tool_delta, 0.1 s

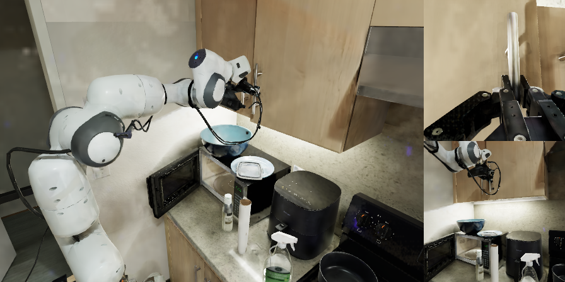R 175 269 1028, 65 48 59, -68 0 74, 14. Camera 986, 0 42 91, 100 0 0

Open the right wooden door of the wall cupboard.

R531492446495499498486
